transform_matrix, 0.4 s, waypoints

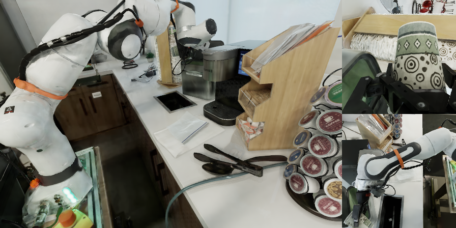R 735 440 587, 5 92 -38, 1 38 92, 79. Camera 199 -551 762, 34 80 -49, 90 -43 -10
matrix: -0.999 0.006 0.050 0.735 0.048 0.381 0.923 0.440 -0.014 0.925 -0.381 0.587; gripper: 0.079

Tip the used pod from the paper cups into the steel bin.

matrix: -0.998 0.018 0.053 0.735 0.056 0.382 0.923 0.440 -0.004 0.924 -0.382 0.589
